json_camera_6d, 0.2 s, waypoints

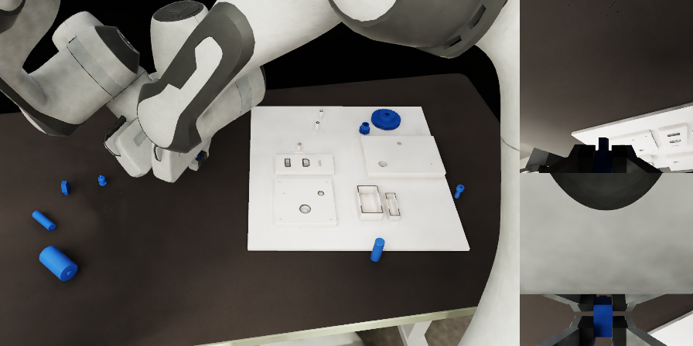R -108 -26 862, 0 68 74, 45 -66 60, 11. L -130 -31 873, 61 72 34, 45 -66 61, 12. Camera 716, 0 -68 -73
{"right": {"position": [-0.108, -0.026, 0.862], "rotation": [-0.894, -0.327, 0.306, 0.448, -0.658, 0.605], "gripper": 0.011}, "left": {"position": [-0.130, -0.031, 0.873], "rotation": [-0.658, 0.217, 0.721, 0.447, -0.659, 0.605], "gripper": 0.012}}

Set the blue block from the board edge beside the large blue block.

{"right": {"position": [-0.109, -0.026, 0.862], "rotation": [-0.893, -0.331, 0.306, 0.451, -0.657, 0.604], "gripper": 0.021}, "left": {"position": [-0.129, -0.031, 0.872], "rotation": [-0.652, 0.215, 0.727, 0.457, -0.654, 0.603], "gripper": 0.000}}
